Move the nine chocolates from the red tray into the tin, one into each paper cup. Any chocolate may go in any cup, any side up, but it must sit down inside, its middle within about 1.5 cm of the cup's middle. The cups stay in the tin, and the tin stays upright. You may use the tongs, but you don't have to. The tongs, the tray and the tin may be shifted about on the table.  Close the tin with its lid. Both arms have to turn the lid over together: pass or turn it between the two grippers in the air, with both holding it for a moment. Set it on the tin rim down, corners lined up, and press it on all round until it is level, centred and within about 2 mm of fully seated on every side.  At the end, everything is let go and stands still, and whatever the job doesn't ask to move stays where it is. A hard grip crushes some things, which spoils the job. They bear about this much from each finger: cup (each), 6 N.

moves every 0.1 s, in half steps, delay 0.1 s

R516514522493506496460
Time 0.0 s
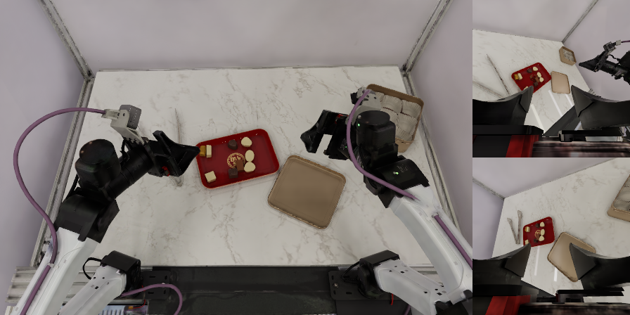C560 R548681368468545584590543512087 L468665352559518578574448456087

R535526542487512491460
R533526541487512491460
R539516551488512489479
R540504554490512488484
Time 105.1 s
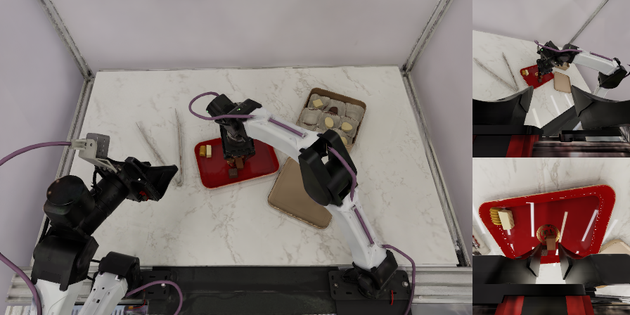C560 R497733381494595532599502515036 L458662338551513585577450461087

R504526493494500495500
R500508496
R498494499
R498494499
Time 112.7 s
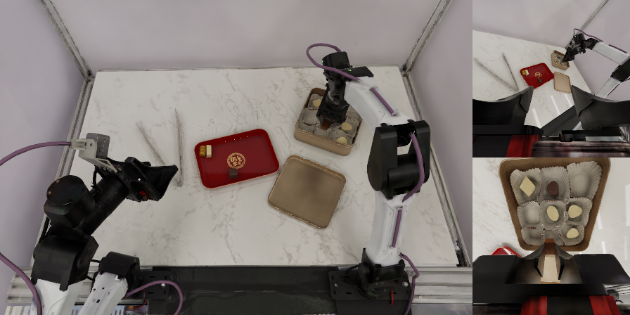C560 R564721405511592536591506458020 L458662338551513585577450461087

R505590489478500495490
R505578489479500496490
R505564491484500496490
R505560491484500496490
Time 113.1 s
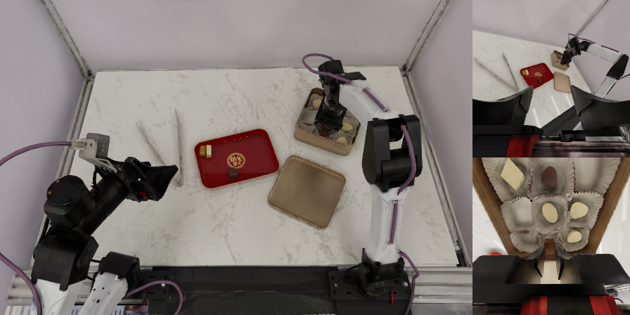C560 R564730403512595529591501458020 L458662338551513585577450461087

R504546493487500498490
R504534496492500498490
R504528497492500498514
R504526497494500499506
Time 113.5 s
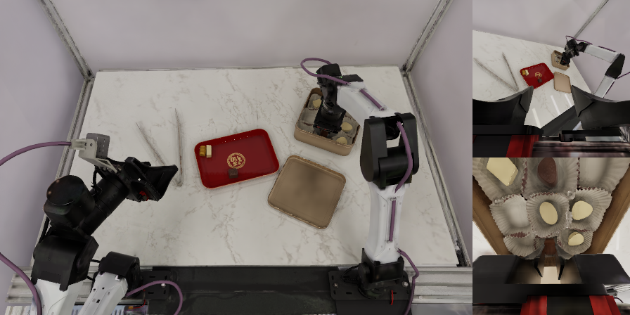C560 R564733403513596527591500458021 L458662338551513585577450461087

R504526496492500498500
R504526496492500498500
R504524496494500499500
R504516497
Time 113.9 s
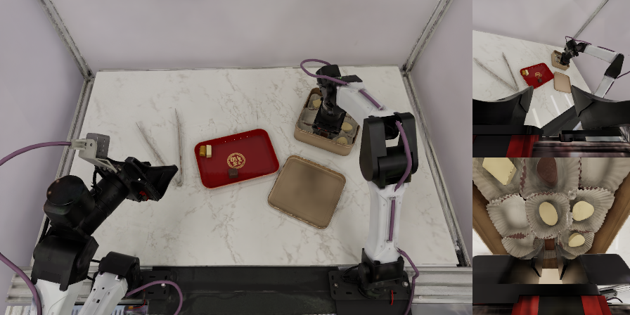C560 R565736402513596524591498458026 L458662338551513585577450461087

R502504501
R501464507508502502500
R498432513517502502500
R498386517529502506500
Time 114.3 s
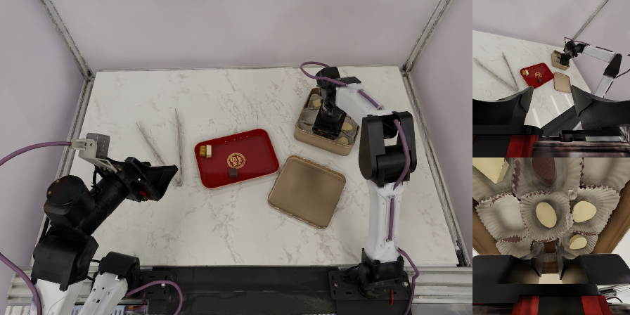C560 R565736402513596524591498458026 L458662338551513585577450461087

R496340521541502507500
R497352519538502506518
R473376500531496505518
R450418484521490502514
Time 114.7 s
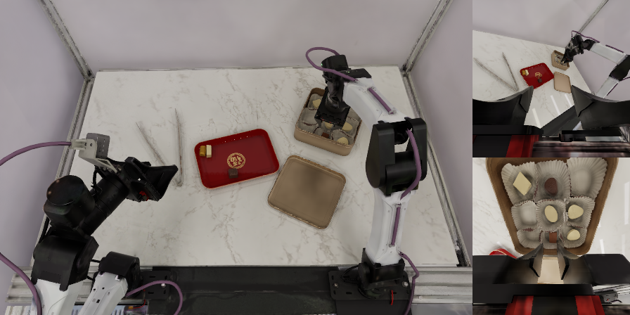C560 R565718405511591539591507459043 L458662338551513585577450461087

R436446472515486501500
R414462461512482499500
R405466461514480498500
R404468465514482498500
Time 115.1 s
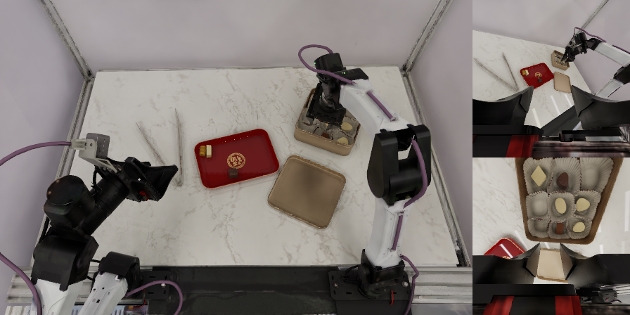C560 R555715400507591541594508468044 L458662338551513585577450461087

R429472475514488498500
R433478477514490498500
R432484475514490498500
R420486468514488498500
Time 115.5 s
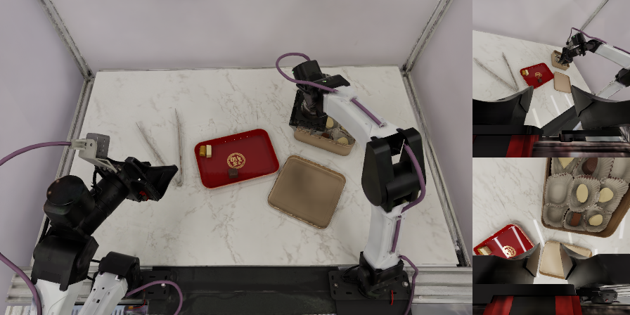C560 R544716395504590543597506477044 L458662338551513585577450461087

R429482475515490501500
R427482476515490501500
R431486476515490501500
R421490474515488501500
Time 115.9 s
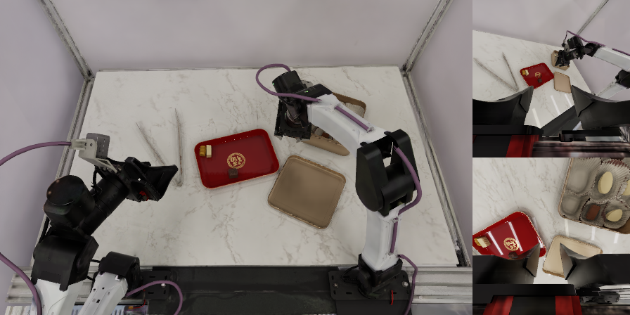C560 R533718391501590544599505486044 L458662338551513585577450461087

R431490476514490503500
R428494475513490502500
R428498475513490502500
R419504470512488499500
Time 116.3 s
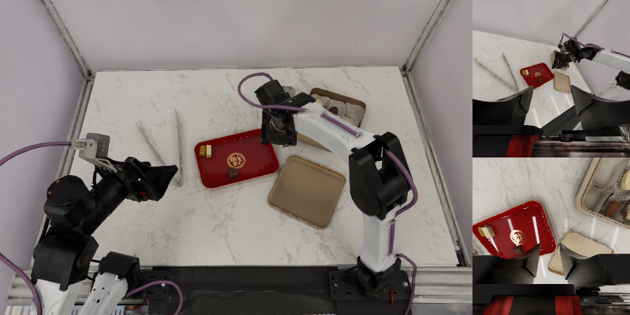C560 R524719387498589546600506495044 L458662338551513585577450461087

R430506474509490500500
R430516474508490497500
R429520475508490497500
R420522473510488498500
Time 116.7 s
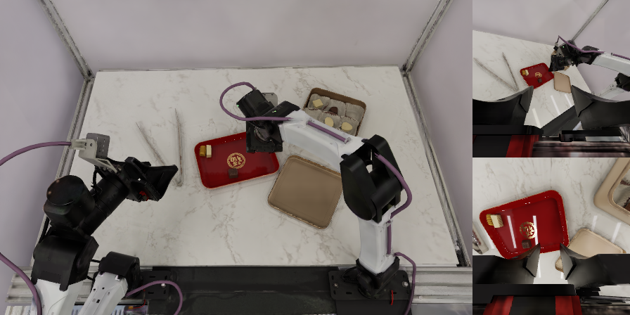C560 R513721381494588548600504504044 L458662338551513585577450461087

R428512479509490500500
R430508483510492503500
R439502492512496504500
R439500496513498505500
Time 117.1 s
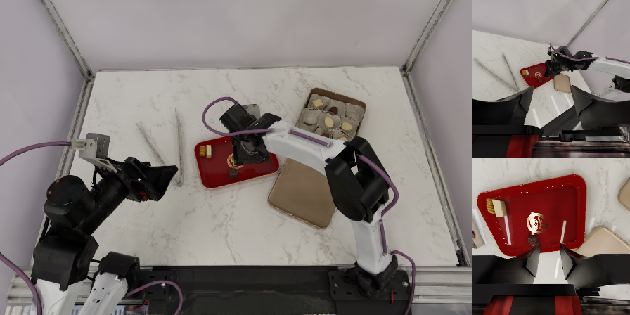C560 R504726376493588546599502513044 L458662338551513585577450461087

R439498496513498505500
R447494498511500505500
R456494502511502505500
R463492506510504507500
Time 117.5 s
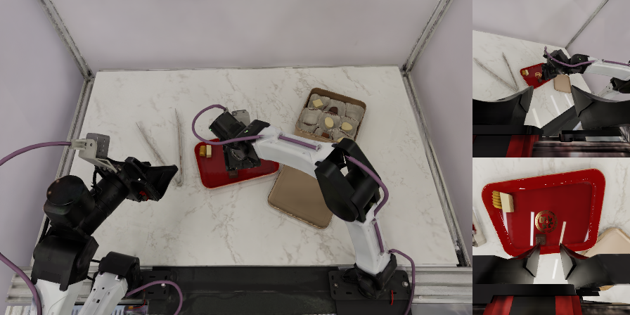C560 R499729374491588547599501516044 L458662338551513585577450461087

R466494505511504505500
R465496502511502505500
R463496502511502505500
R463494502510502507500
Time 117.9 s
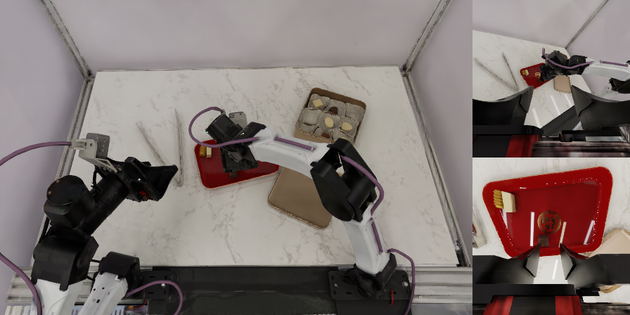C560 R497731373491588547599501517044 L458662338551513585577450461087

R468494502510504507500
R471490503510504507500
R475488505509504505500
R478488504509504505500
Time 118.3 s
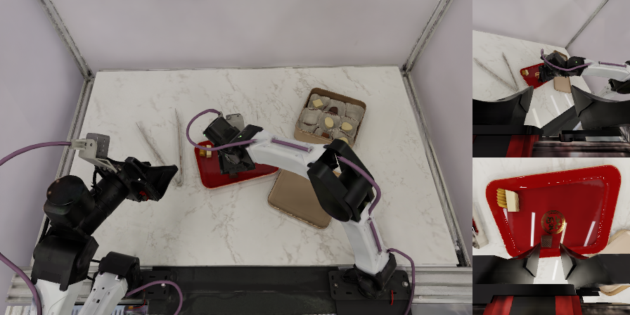C560 R495731373490587548599502517044 L458662338551513585577450461087

R480488503509504505500
R480486503509504505500
R480484503509504505500
R483486503507504504500
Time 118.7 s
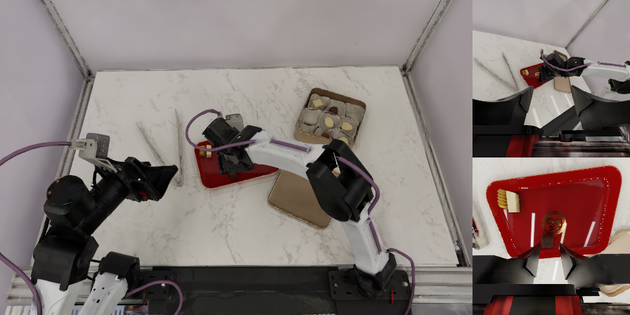C560 R494732373491587549599501516044 L458662338551513585577450461087

R487488504504502504500
R495490506
R500496504
hold
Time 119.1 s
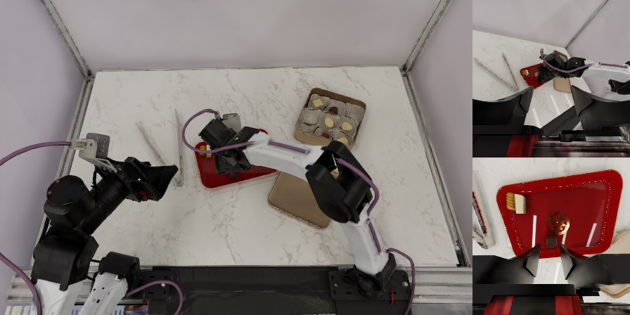C560 R492730373489585551599503516044 L458662338551513585577450461087

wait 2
R504510502499500497500
R504518502497500496500
R505524503496500494500
R505530503495500493500
R505526503496500494500
R507524499496500494500
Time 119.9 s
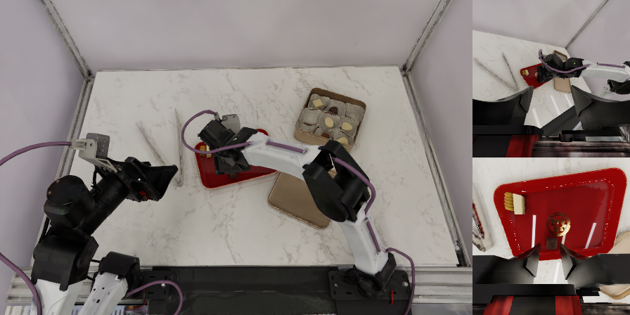C560 R492733373491586550599502515044 L458662338551513585577450461087

R510522498496500494500
R510524498495500493500
R510524498495500493500
R508520497496500496500
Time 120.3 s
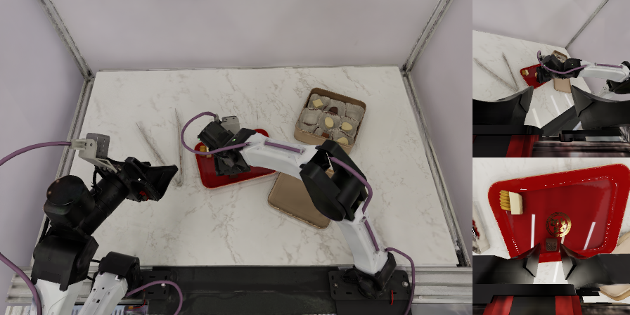C560 R492735373492587549599500515044 L458662338551513585577450461087

R510514498
R510510498
R508510497
R508510497
R508508497
R508510497
R506510496
R505508494
R505508494
R504508496
R504508496
R504508496
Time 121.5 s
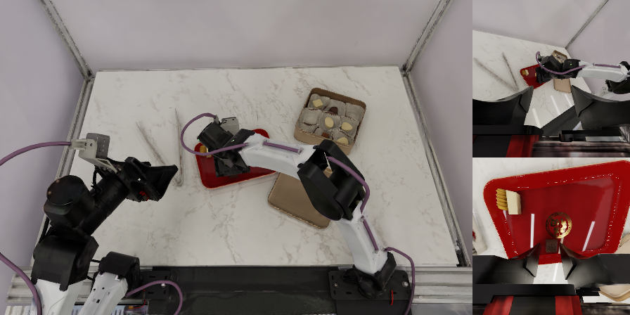C560 R492736373492587549599500515044 L458662338551513585577450461087

R504506496
R504502496
hold
hold
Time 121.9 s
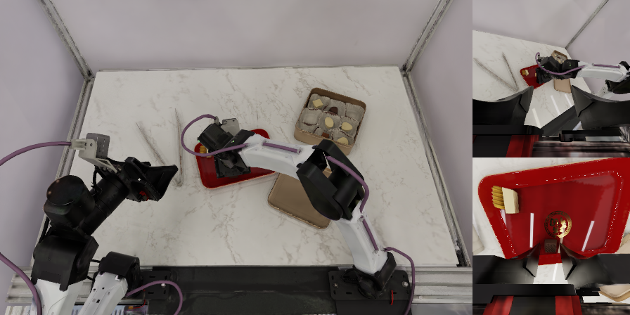C560 R493737373493587548599499515044 L458662338551513585577450461087

hold
hold
R500498500500500500468
R500498500500500500468
R500498500500500500476
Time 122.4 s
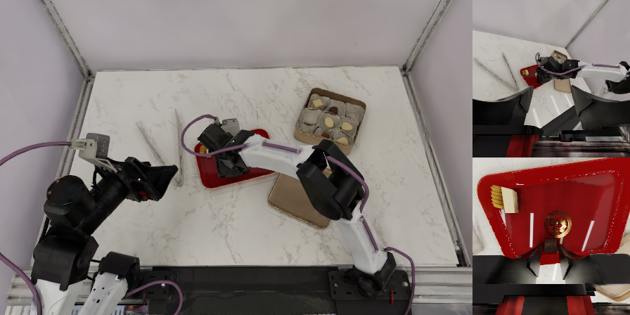C560 R493737373493587548599499515027 L458662338551513585577450461087

R500498500500500500486
R500498500500500500486
R500498500500500500486
R496478503503500504490
R494458504505500507490
R492418507512500515490
R487380512518500522490
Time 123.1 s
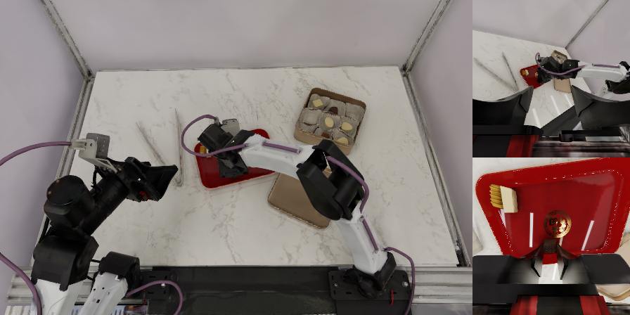C560 R493737373493588548599499515027 L458662338551513585577450461087

R504350527522494527490
R521338542523488525490
R548380556517482515490
R563424561512476504490
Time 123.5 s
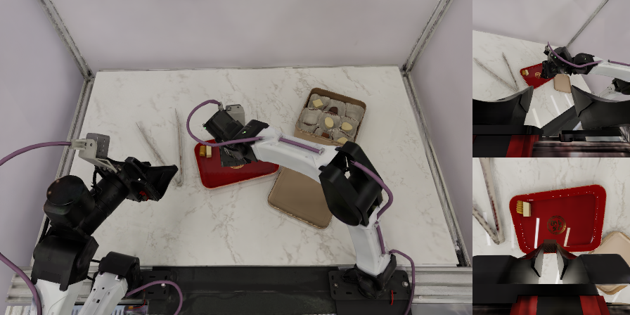C560 R496716378483581555598509518027 L458662338551513585577450461087

R568464557504472496490
R564478550504468493490
R560472550504464493490
R560466550505464494490
